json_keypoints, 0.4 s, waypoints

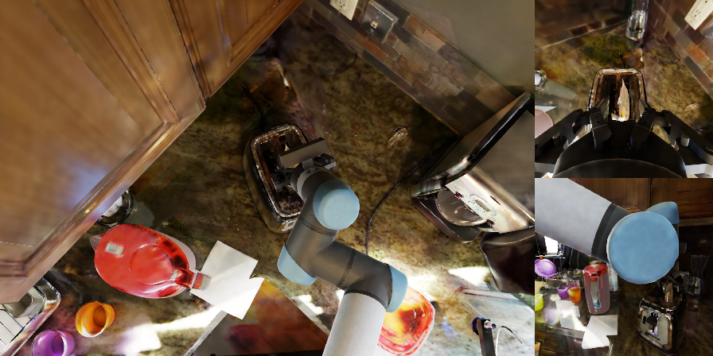R 636 -90 225, 47 17 -87, 33 -94 0, 64. Camera 390 -14 1249, 21 -1 -98, -5 -100 0
{"arm": {"points": [579.9, -110.0, 329.3, 622.7, -50.5, 225.5, 650.3, -129.5, 225.3]}}

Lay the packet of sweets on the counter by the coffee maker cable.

{"arm": {"points": [593.3, -106.1, 315.7, 644.1, -71.1, 211.5, 654.9, -102.2, 211.5]}}
